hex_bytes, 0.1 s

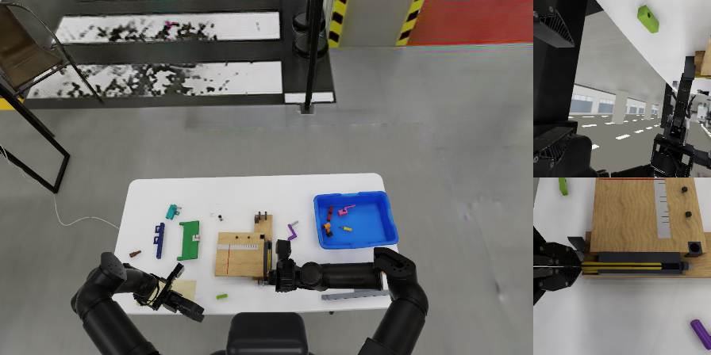R -19 1300 261, -25 96 9, 97 25 -2, 0. L -237 1224 126, 91 13 -40, 18 -98 9, 104. Camera 1339, -2 87 49, 100 2 0

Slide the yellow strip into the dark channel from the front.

82E7FE7FE800800800FFF800800800800800800000
